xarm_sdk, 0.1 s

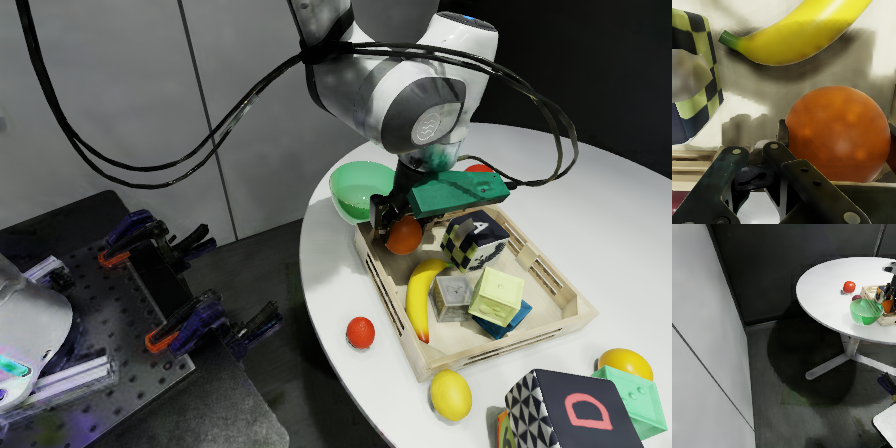R 539 -188 58, -1 1 -100, -90 44 1, 67. Camera 152 -399 500, 50 49 -71, 73 -68 5
arm.set_servo_cartesian([539.1, -188.1, 58.3, 179.4, 0.5, -116.2])
arm.set_gripper_position(646)

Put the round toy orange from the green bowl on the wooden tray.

arm.set_servo_cartesian([544.0, -189.9, 46.3, 179.8, -0.3, -117.0])
arm.set_gripper_position(259)
